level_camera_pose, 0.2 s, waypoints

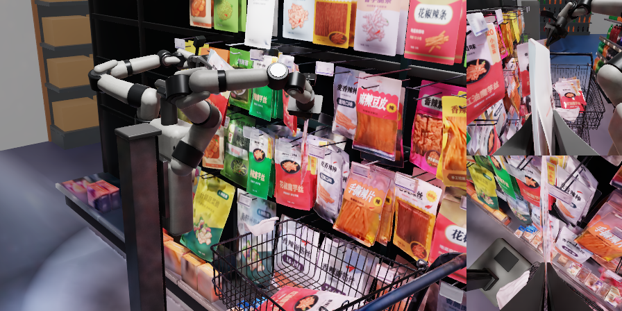R 232 473 1653, 12 72 68, 97 5 -23, 1. L -82 393 2075, 62 6 -78, -78 0 -62, 14. Base. Camera 1768, 0 34 94, 100 0 0
R558618663512572568597505477001 L479598769562506422422500438014 B500500500

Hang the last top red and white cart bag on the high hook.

R556612674505573568599506486000 L479598769562506422422500438000
